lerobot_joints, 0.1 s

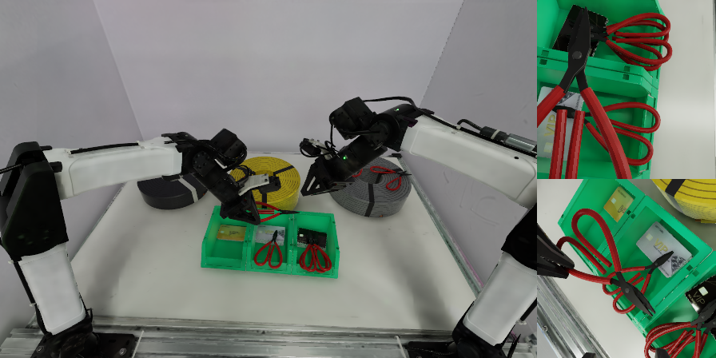R joints 39 99 97 -60 -26 12, 282 -86 241, 6 61 -79, 56 -68 -48, 30. L joints -44 104 88 -49 29 31, 250 44 173, -9 -60 -80, -98 -8 17, 9. Camera -170 7 662, 76 1 -65, 2 -100 1
{"right_j1.pos": 38.5, "right_j2.pos": 99.4, "right_j3.pos": 97.4, "right_j4.pos": -60.4, "right_j5.pos": -26.0, "right_j6.pos": 11.7, "right_grip.pos": 32, "left_j1.pos": -44.1, "left_j2.pos": 104.4, "left_j3.pos": 88.1, "left_j4.pos": -49.4, "left_j5.pos": 29.5, "left_j6.pos": 31.2, "left_grip.pos": 10}

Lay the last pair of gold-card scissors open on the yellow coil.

{"right_j1.pos": 38.8, "right_j2.pos": 99.2, "right_j3.pos": 97.4, "right_j4.pos": -60.8, "right_j5.pos": -25.8, "right_j6.pos": 11.4, "right_grip.pos": 33, "left_j1.pos": -43.7, "left_j2.pos": 109.8, "left_j3.pos": 97.0, "left_j4.pos": -58.3, "left_j5.pos": 34.6, "left_j6.pos": 46.8, "left_grip.pos": 0}
